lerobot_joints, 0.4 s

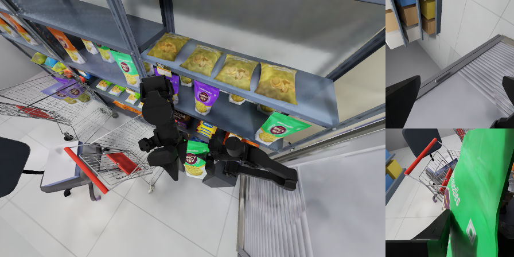R joints -83 31 48 -43 -9 13, -56 14 264, -27 86 -43, 95 16 -27, 23. L joints 41 72 123 -86 -4 109, -174 35 449, -56 -60 -57, 64 13 -76, 86. Camera -213 -17 815, 43 19 -89, 45 -89 3
{"right_j1.pos": -83.3, "right_j2.pos": 31.1, "right_j3.pos": 47.6, "right_j4.pos": -42.7, "right_j5.pos": -9.5, "right_j6.pos": 13.1, "right_grip.pos": 27, "left_j1.pos": 41.2, "left_j2.pos": 72.3, "left_j3.pos": 123.3, "left_j4.pos": -86.1, "left_j5.pos": -4.4, "left_j6.pos": 108.7, "left_grip.pos": 100}

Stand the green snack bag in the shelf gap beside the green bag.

{"right_j1.pos": -106.7, "right_j2.pos": 25.6, "right_j3.pos": 44.0, "right_j4.pos": -40.8, "right_j5.pos": -5.9, "right_j6.pos": 8.7, "right_grip.pos": 21, "left_j1.pos": 41.1, "left_j2.pos": 71.0, "left_j3.pos": 122.8, "left_j4.pos": -85.6, "left_j5.pos": -4.4, "left_j6.pos": 109.1, "left_grip.pos": 100}
